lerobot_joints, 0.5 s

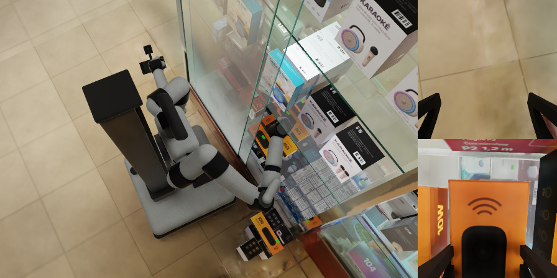R joints -47 46 -50 -118 -7 44 -75, 482 -66 32, -3 29 -96, 99 14 1, 57. L joints 10 -1 85 -99 7 59 -2, 124 629 -199, 6 57 -82, 99 -10 0, 89. Torso joints 200. Base. Camera -45 -480 1554, 14 31 -94, 90 -43 0
{"right_j1.pos": -47.3, "right_j2.pos": 46.3, "right_j3.pos": -50.0, "right_j4.pos": -118.2, "right_j5.pos": -6.9, "right_j6.pos": 43.8, "right_j7.pos": -75.4, "right_grip.pos": 63, "left_j1.pos": 10.1, "left_j2.pos": -1.0, "left_j3.pos": 84.7, "left_j4.pos": -98.8, "left_j5.pos": 7.1, "left_j6.pos": 59.3, "left_j7.pos": -2.1, "left_grip.pos": 99, "t1.pos": 200.0, "forward.pos": 0.0, "left.pos": 0.0, "turn_left.pos": 0.0}

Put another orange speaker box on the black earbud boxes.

{"right_j1.pos": -46.4, "right_j2.pos": 56.6, "right_j3.pos": -40.5, "right_j4.pos": -119.1, "right_j5.pos": 2.2, "right_j6.pos": 31.0, "right_j7.pos": -79.4, "right_grip.pos": 18, "left_j1.pos": 10.1, "left_j2.pos": -1.0, "left_j3.pos": 84.7, "left_j4.pos": -98.8, "left_j5.pos": 7.1, "left_j6.pos": 59.3, "left_j7.pos": -2.1, "left_grip.pos": 99, "t1.pos": 200.0, "forward.pos": 0.0, "left.pos": -0.1, "turn_left.pos": 0.0}
